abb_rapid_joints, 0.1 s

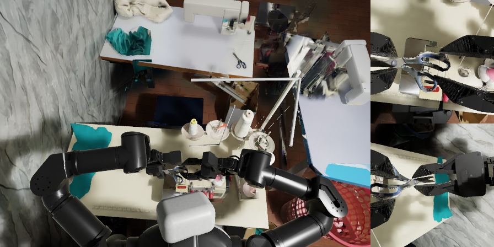R joints 103 -112 -111 -141 -83 41 14, 323 4 320, 12 81 -57, 99 -16 -2, 38. L joints -122 44 -95 -127 100 78 -13, 320 94 294, 2 -21 -98, -100 -6 -1, 18. Camera 64 -10 1327, 44 0 -90, -1 -100 -1
T_ROB_R: MoveAbsJ [102.9,-111.6,-111.0,-140.8,-83.2,41.1,13.5], vmax, fine, tool0;
T_ROB_R: g_MoveTo 38.2;
T_ROB_L: MoveAbsJ [-121.6,44.1,-95.5,-127.3,99.8,77.8,-13.4], vmax, fine, tool0;
T_ROB_L: g_MoveTo 18.0;

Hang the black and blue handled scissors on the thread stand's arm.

T_ROB_R: MoveAbsJ [104.0,-95.0,-112.0,-150.1,-83.9,34.4,16.6], vmax, fine, tool0;
T_ROB_R: g_MoveTo 46.7;
T_ROB_L: MoveAbsJ [-123.4,47.5,-98.3,-129.4,95.7,74.1,-17.5], vmax, fine, tool0;
T_ROB_L: g_MoveTo 0.0;
